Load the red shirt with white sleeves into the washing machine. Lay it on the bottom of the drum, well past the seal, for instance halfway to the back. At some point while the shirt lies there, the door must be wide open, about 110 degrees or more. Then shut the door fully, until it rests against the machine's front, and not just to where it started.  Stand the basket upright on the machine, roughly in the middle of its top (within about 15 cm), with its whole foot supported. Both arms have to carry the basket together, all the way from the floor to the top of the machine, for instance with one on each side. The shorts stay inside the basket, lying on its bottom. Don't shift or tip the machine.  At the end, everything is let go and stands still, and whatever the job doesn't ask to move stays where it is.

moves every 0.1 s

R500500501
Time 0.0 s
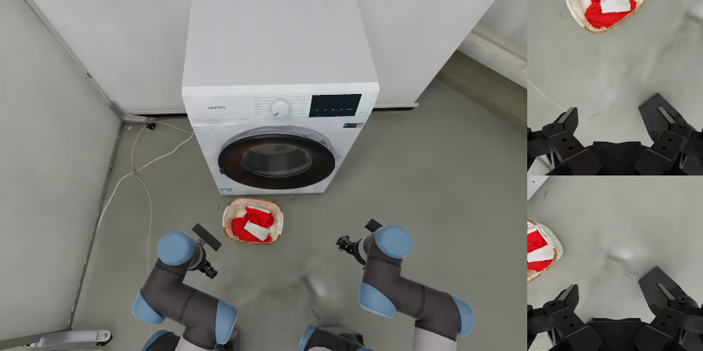C566 R577728276498600499577501436085 L452729273498600500578502438085

R499502504500498502500
R498504508501495503500
R496506512501492505500
R495508516502490507500
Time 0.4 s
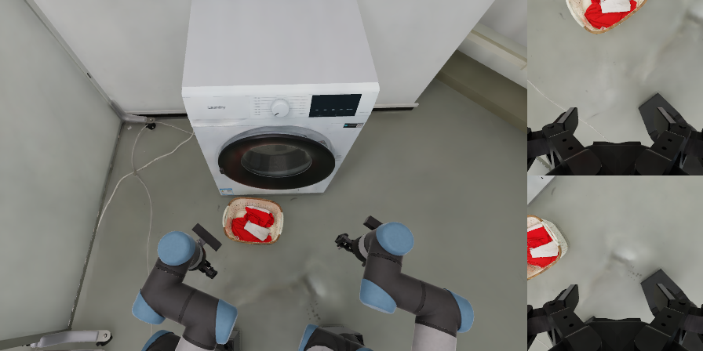C566 R576729279494600500581505442085 L452729273498600500578502438085

R494511520502488509500
R494512524504486510500
R493513527505485511500
R493514530506483512500
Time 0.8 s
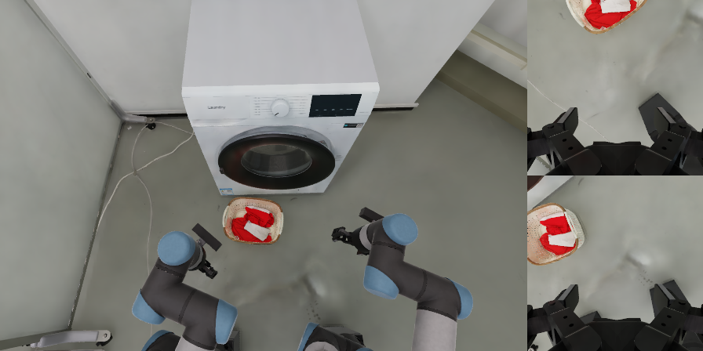C566 R573733288481598503589518457085 L452729273498600500578502438085

R493515532507482513500
R494515535510480513500
R495514537512480513500
R496514539514480513500
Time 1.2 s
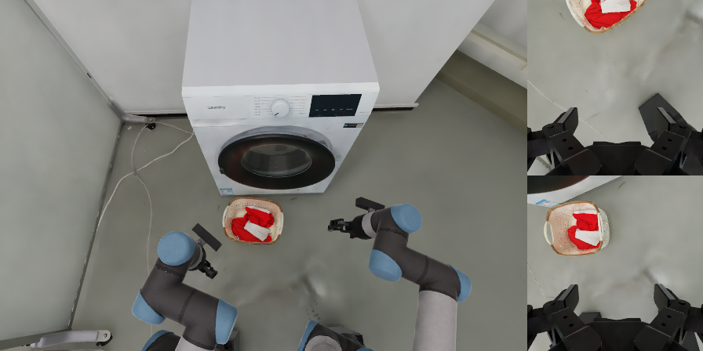C566 R571738301464593508592537484085 L452729273498600500578502438085

R497515539515480514500
R499515540517480514500
R501514540519481513500
R503513540521482512500
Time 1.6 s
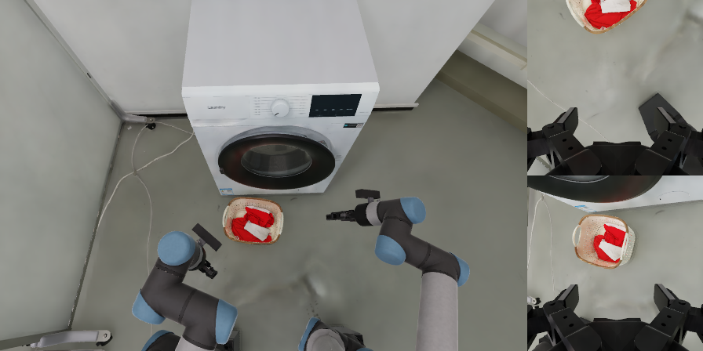C566 R570743316446583516584552516085 L452729273498600500578502438085

R505512540523483511500
R507512539525484510500
R509511538526486509500
R511511536526487508500
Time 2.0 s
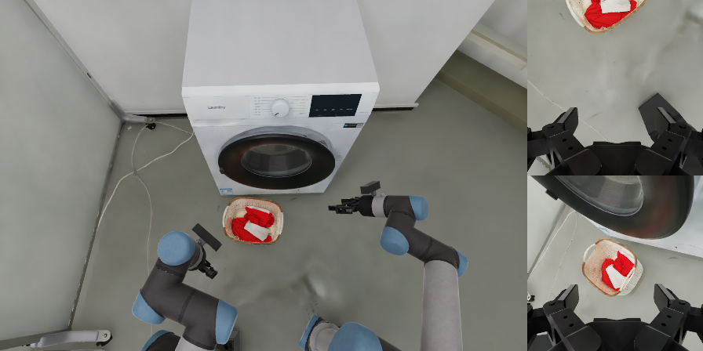C566 R572747330432568528571552548085 L452729273498600500578502438085

R512511534526489507500
R514511532526490506500
R516510529526492505500
R517509527525494504500
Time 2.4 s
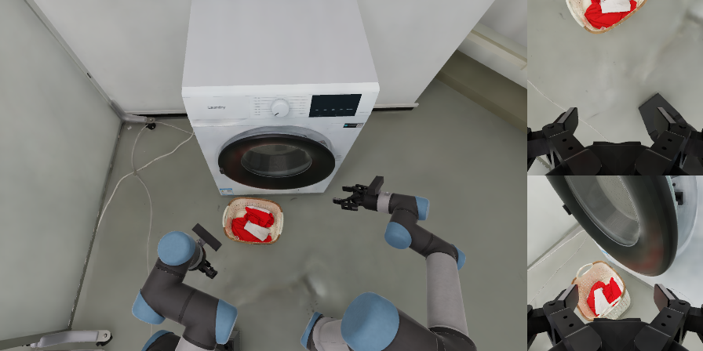C566 R577750342423551538560537571085 L452729273498600500578502438085

R517508524524496503500
R517508522523497502500
R517507519521498502500
R516506516519499501500
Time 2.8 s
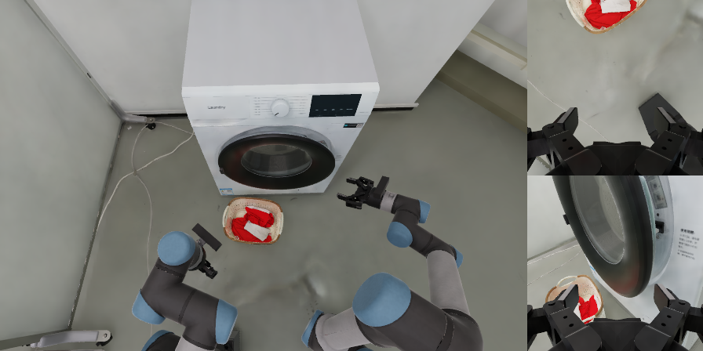C566 R583752350420536548556517581085 L452729273498600500578502438085

R515506513517499501500
R513506511514500500500
R511505508511500500500
R508503506508501500500
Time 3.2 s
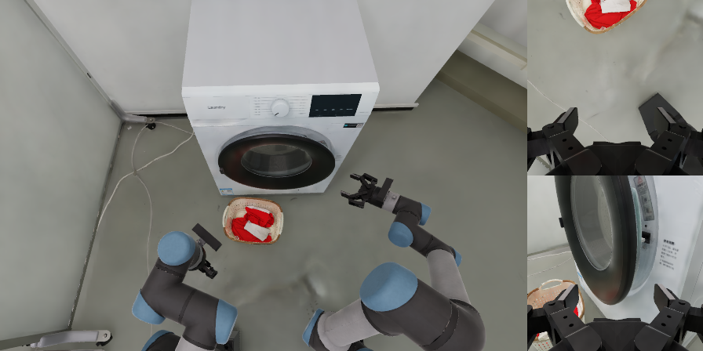C566 R587754354420528553556503583085 L452729273498600500578502438085

R505503503505500500500
R502502501
R501502499
R501502499
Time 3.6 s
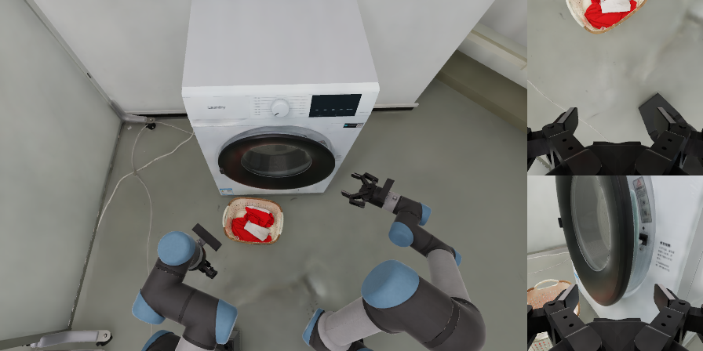C566 R588754354420526554556500583085 L452729273498600500578502438085

R500502499
hold
hold
hold
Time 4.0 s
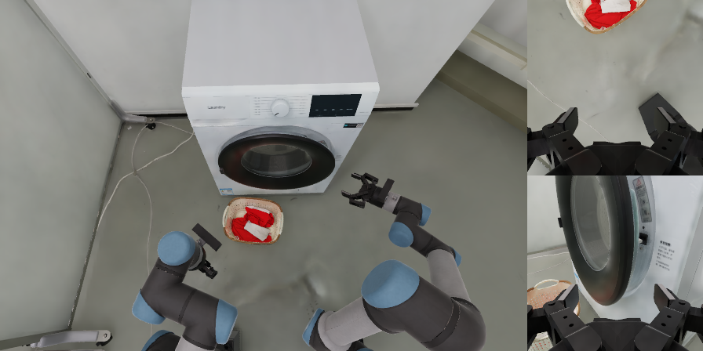C566 R588754354420526554556500583085 L452729273498600500578502438085

hold
R496502504500498501500
R492503508501497502500
R488503512502495503500
R491502508501497502500
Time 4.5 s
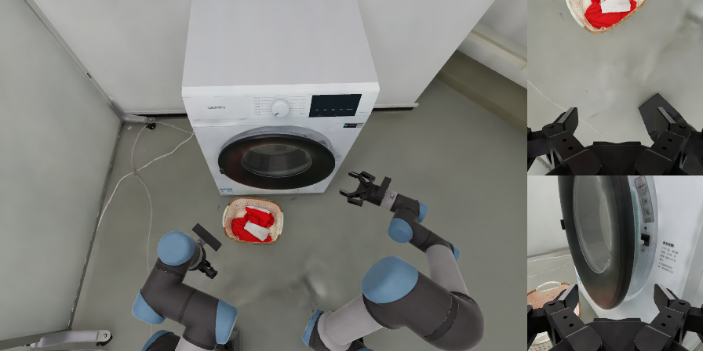C566 R586755357417523551553501585085 L452729273498600500578502438085

R491501508501497501500
R490502508501497501500
R486503511502495502500
R486503512502495503500
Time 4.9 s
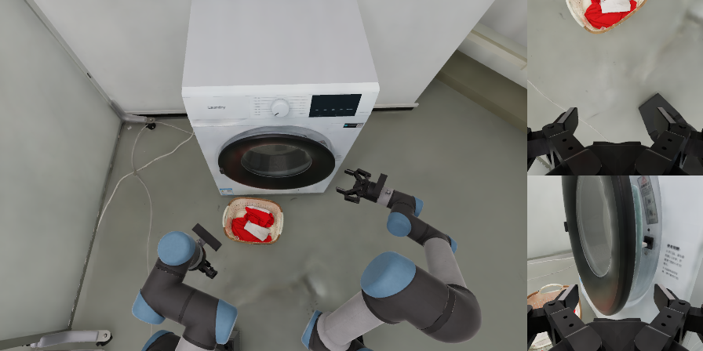C566 R582756360415521548549501587085 L452729273498600500578502438085

R486503512502495502500
R487502511502496502500
R487502509501497501500
R488502508
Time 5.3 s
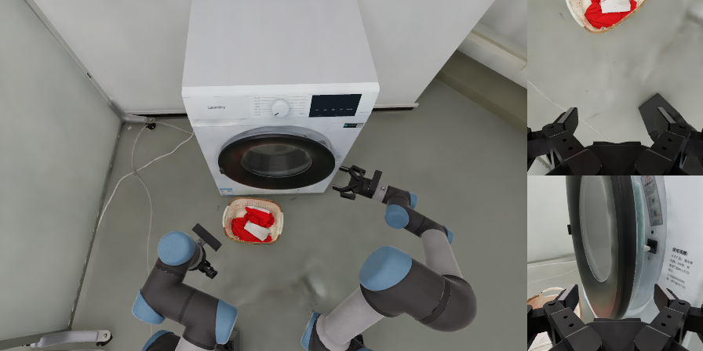C566 R578757363412518545545500589085 L452729273498600500578502438085

R488502507
R489501506
R489501505
R490502504
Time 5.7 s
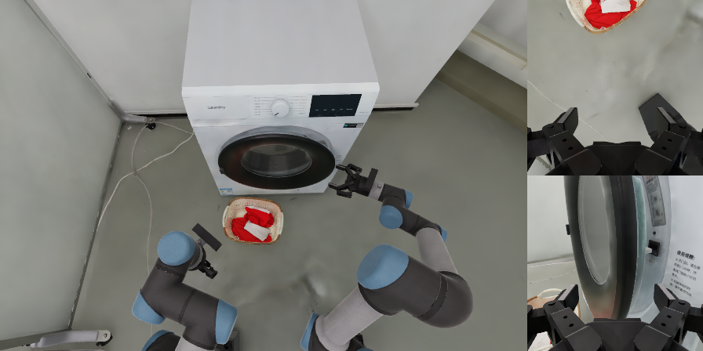C566 R575758365412518545545500589085 L452729273498600500578502438085

R491502504500499501500
R492502503
R492501503
R492501503
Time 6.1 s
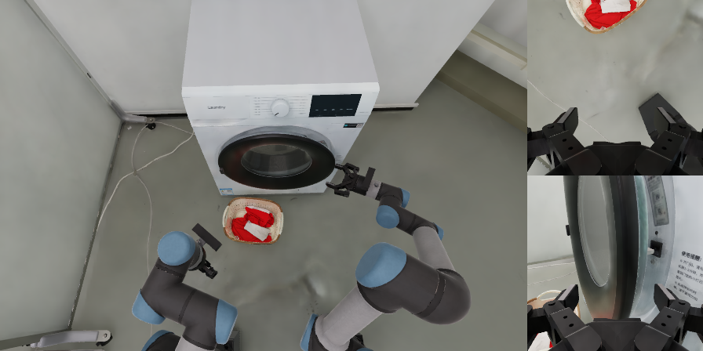C566 R573758366412517544545500589085 L452729273498600500578502438085

R493501503
R494501502
R494501502
R494501501
